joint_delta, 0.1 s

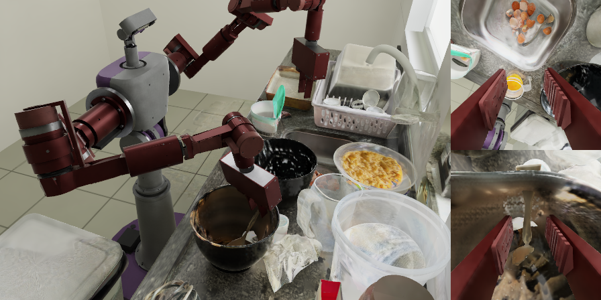R joints 29 51 -18 -83 114 79 -20, 540 -310 297, 17 20 -96, 87 -50 5, 31. L joints -46 95 38 -40 -149 103 -71, 572 123 454, 0 -1 -100, 57 -82 0, 36. Camera 699 -1010 975, -28 78 -56, 94 34 0

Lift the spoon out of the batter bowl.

R498500499498498497499499 L503500501500501501502501
